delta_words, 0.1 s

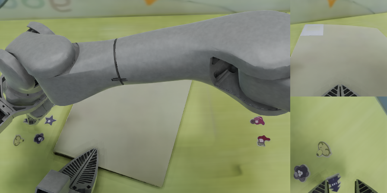R -267 769 413, -29 93 23, -75 -37 55, 34. L -112 790 322, 32 42 85, 94 0 -35, 0. Camera 817, 0 86 51, 100 0 0

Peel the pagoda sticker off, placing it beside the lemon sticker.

R right 1 up 5 away 1 tipaway 0 open 1 L right 0
